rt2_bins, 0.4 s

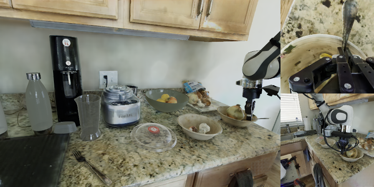R 469 -157 70, -16 -7 -98, -34 94 -1, 8. Camera 93 668 394, 87 -39 -31, -39 -92 6

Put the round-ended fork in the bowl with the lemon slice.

0 128 128 127 127 130 129 200
